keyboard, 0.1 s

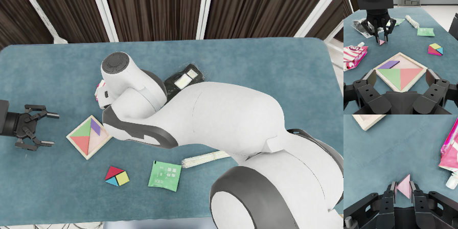R -137 812 331, 0 100 0, -24 0 97, 22. L -387 745 247, 89 45 0, 1 0 -100, 85. Camera 833, 0 93 37, 100 0 0

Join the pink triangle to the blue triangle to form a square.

R> r2 x22
